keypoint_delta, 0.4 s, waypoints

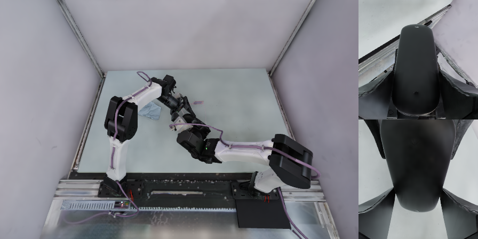R 70 735 386, -7 43 90, 65 -67 37, 61. L 30 717 427, 75 58 -31, 66 -65 37, 61. Camera 854, -2 86 51, 100 3 0

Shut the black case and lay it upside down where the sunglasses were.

R500500500523477513478523487 L500500499473527486527474517
